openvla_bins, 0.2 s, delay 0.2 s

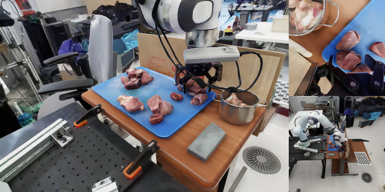R 184 -16 606, 9 84 54, -99 6 8, 81. Camera 358, -11 -84 -54

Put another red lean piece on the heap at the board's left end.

128 128 128 128 128 128 237
